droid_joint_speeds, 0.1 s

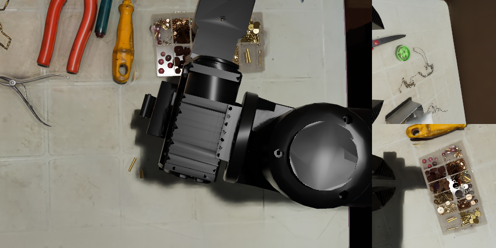R joints -70 -39 97 -122 -153 -11 -80, 312 -59 49, 0 0 -100, -26 -97 0, 10. L joints -1 9 16 -135 -34 70 -63, 471 339 155, 79 -21 -58, -27 -96 -2, 94. Camera 311 -3 727, -1 -9 -100, 0 -100 9

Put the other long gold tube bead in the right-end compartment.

[0.23, 0.58, 0.14, -0.25, 0.32, -1.29, -0.26, 0.89, 0.00, 0.00, 0.00, 0.00, 0.00, 0.00, 0.00, 0.00]
